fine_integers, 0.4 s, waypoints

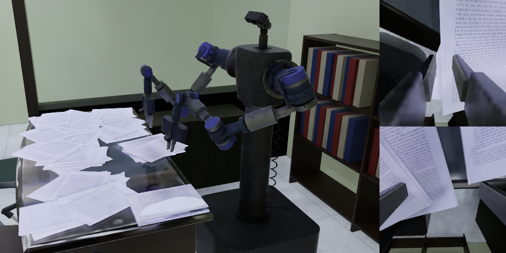R 418 -474 99, 1 0 -100, -3 -100 0, 90. L 375 -176 47, 11 -22 -97, 45 -86 24, 20. Camera 934 1678 881, -32 -88 -34, -94 34 0
41826,-47392,9887,-31409,460,-171,8954,37533,-17634,4713,28179,6982,770,1982

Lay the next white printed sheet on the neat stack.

41615,-47327,9788,-31411,460,-162,8954,38077,-17837,3173,28243,7095,769,1954
